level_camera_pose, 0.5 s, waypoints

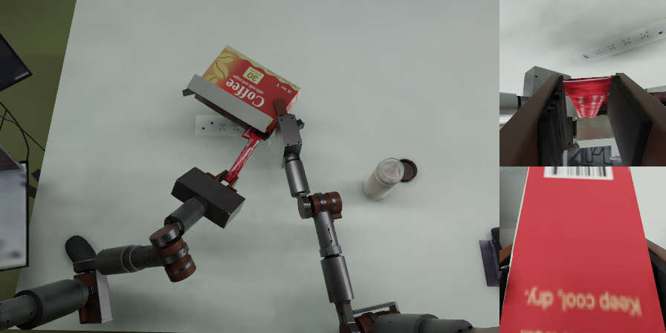R 76 1023 562, -20 2 98, 0 100 -2, 42. L -56 1002 353, 39 67 64, -84 -3 54, 24. Camera 1191, 0 93 36, 100 0 0
R519756391480502598500600498042 L486750338539567564416497554024

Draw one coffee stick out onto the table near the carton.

R519763391480512597498599488040 L483754334539567563416498554021
